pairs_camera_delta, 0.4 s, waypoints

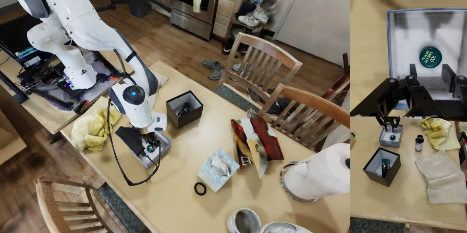R -112 128 832, 4 57 82, -72 -55 42, 40. Camera 836, 0 -55 -83

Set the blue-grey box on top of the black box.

position x=-39 y=-38 z=+9 rotation rx=-6.2 ry=+4.5 rz=-3.7 grip=-4
